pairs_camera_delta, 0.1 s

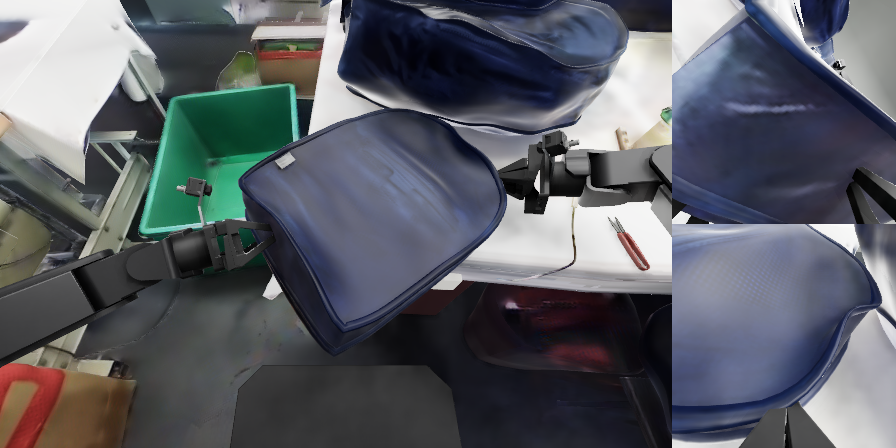R 266 -78 533, -87 -6 49, 25 -90 35, 0. L -102 13 472, 92 -24 30, 31 -2 -95, 91. Base. Camera 470, 0 -51 -86

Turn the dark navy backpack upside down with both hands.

R: position x=+0 y=+5 z=-25 rotation rx=-2.7 ry=-1.4 rz=+2.5 | L: position x=-1 y=+5 z=-16 rotation rx=-0.8 ry=+1.6 rz=+2.2 grip=+1
